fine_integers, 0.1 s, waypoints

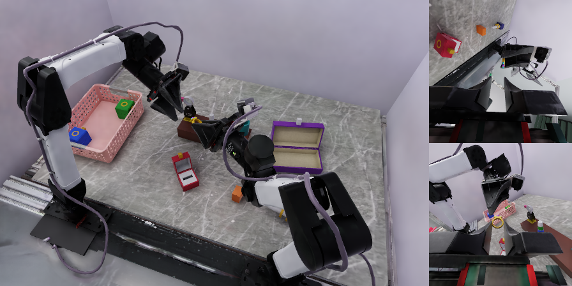R 257 1 242, 44 86 24, 86 -34 -38, 28. L 268 70 257, -18 -85 -49, 18 -52 83, 32. Camera -211 -204 799, 59 21 -78, 33 -95 -1
25718,55,24231,-13775,-4969,-13735,2765,26759,6971,25665,21006,863,-3005,3202

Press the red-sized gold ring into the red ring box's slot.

25792,79,24211,-13793,-4947,-13783,0,28291,6501,26474,20303,1404,-2961,3280
